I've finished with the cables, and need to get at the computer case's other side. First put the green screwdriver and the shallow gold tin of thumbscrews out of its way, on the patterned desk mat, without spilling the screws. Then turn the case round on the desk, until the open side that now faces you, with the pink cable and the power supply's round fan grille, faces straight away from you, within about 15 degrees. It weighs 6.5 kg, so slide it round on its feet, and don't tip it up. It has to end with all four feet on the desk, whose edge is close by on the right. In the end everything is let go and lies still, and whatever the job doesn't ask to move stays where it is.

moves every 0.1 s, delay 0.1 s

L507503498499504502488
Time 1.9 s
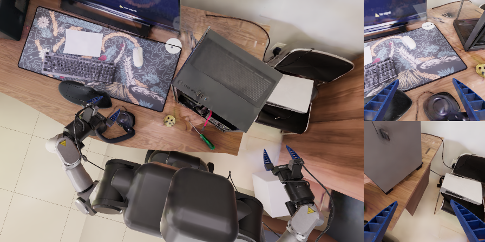C587 R615716227488557581599498516103e580674120 L416719283548557567581501441102e406696179

L514505496498508504488
L528510493495517508492e475479505
L537513491493523511500e466471511
L543516487492527513500
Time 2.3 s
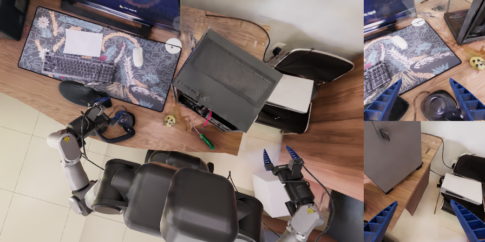C587 R615716227488557581599498516103e580674120 L426723280554566552566505425090e399691183

L543517487493527514500
L544516489493528513500e469473541
L545515489492528513500e468466551
L544516487492527513500
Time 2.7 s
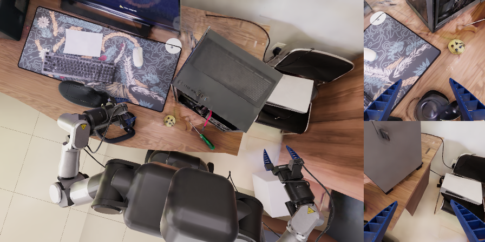C587 R615716227488557581599498516103e580674120 L443730275555581523532505405090e389681199

L543516488494528513500
L542516488497528513500e494473570
L542516489500528513500e503474571
L540517486502529514500
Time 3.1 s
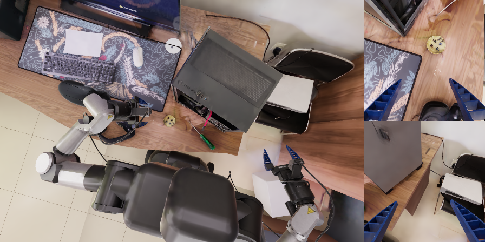C587 R615716227488557581599498516103e580674120 L460737270542591499493502400090e387675224

L541516488504529513500
L543516489504529511500
L544516488504528511500e548517555
L536518491504523509500e543509544
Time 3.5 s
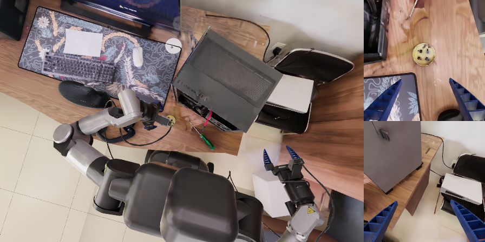C587 R615716227488557581599498516103e580674120 L476744265523597490454502411090e399679245

L526520494503519508500
L513518496501510505500
L506514498500504502500
L500508500e500491506
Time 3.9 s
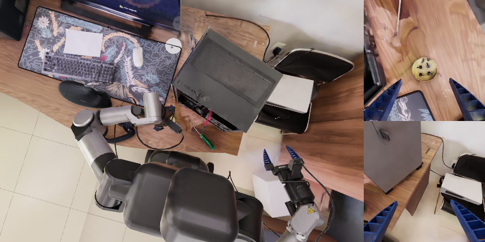C587 R615716227488557581599498516103e580674120 L483751263514598490439500420090e410682255

L501503500e499489507
L499500502
hold
hold
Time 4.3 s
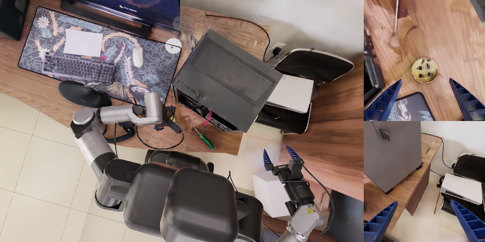C587 R615716227488557581599498516103e580674120 L483752263514599490439500421090e411680257

hold
L500505500
L500509500
L500519499
L501526498e501497503
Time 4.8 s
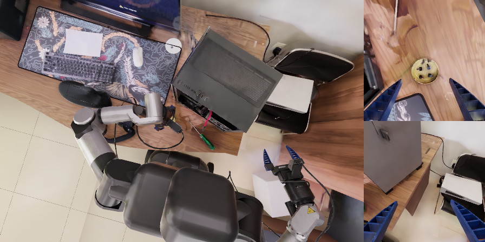C587 R615716227488557581599498516103e580674120 L483755264514599490439501421090e411681257

L500526497e502494505
L498520501
L499514500
L500511499
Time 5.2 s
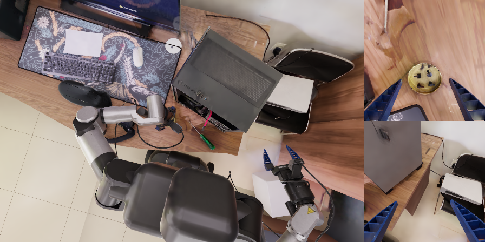C587 R615716227488557581599498516103e580674120 L484764263514598490439500420090e412680258

L500508499e501495504
L500505499e501492506
L499501501
hold
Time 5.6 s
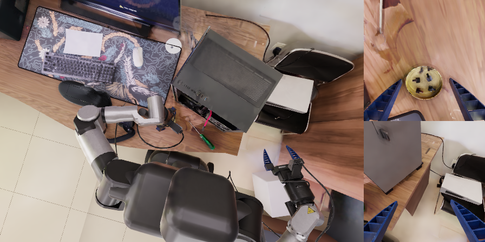C587 R615716227488557581599498516103e580674120 L484766263514598490439500421090e412680258

hold
hold
L500501500500500500470
L500501500500500500470
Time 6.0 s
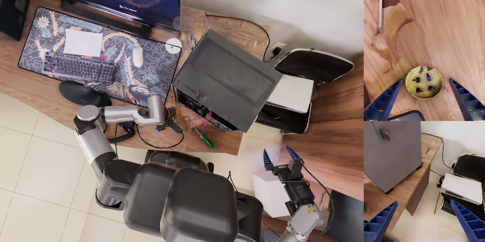C587 R615716227488557581599498516103e580674120 L483766263514598490439500421078e413680258

L500500500500500500482
L500500500500500500492
L500500500500500500492
L500500500500500500492
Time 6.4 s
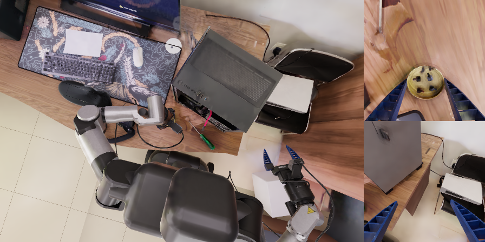C587 R615716227488557581599498516103e580674120 L483766263514598489439500421069e412679259

L500497500
L500495500
L500491500
L500488501
L501489501e499487506
L501491501e499486507
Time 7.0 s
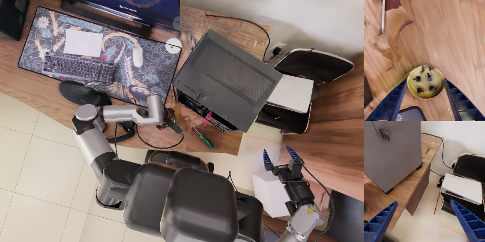C587 R615716227488557581599498516103e580674120 L483762263514598489440500420069e412677259

L500495501
hold
hold
hold
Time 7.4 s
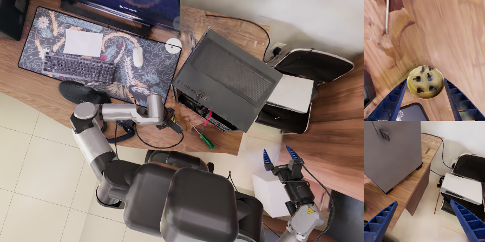C587 R615716227488557581599498516103e580674120 L483761263514599490439500421069e412674261

L496499505
L492499511
L483499525
L477499533
L473499539
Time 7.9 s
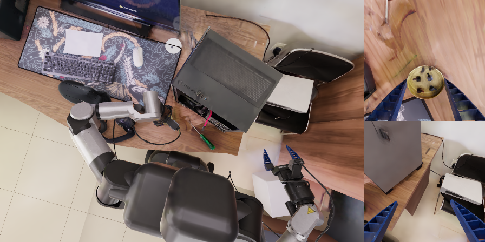C587 R615716227488557581599498516103e580674120 L477761270514598489438500421069e409672260

L473499538
L473498539
L472498539
L473498539
